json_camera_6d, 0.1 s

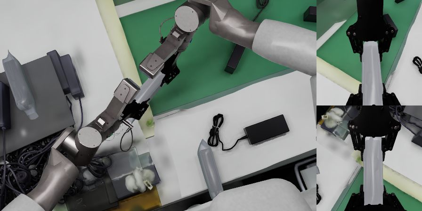R -1 -79 1137, -33 56 76, -76 -63 14, 32. L -50 -24 1126, 51 -44 73, 76 63 -15, 32. Camera 1255, 0 -22 -97
{"right": {"position": [-0.001, -0.079, 1.137], "rotation": [-0.563, 0.530, -0.635, -0.759, -0.634, 0.144], "gripper": 0.032}, "left": {"position": [-0.050, -0.024, 1.126], "rotation": [0.400, -0.634, -0.662, 0.760, 0.633, -0.147], "gripper": 0.032}}

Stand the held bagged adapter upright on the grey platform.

{"right": {"position": [0.000, -0.080, 1.137], "rotation": [-0.563, 0.530, -0.635, -0.759, -0.634, 0.144], "gripper": 0.054}, "left": {"position": [-0.050, -0.024, 1.126], "rotation": [0.400, -0.634, -0.661, 0.760, 0.633, -0.147], "gripper": 0.000}}
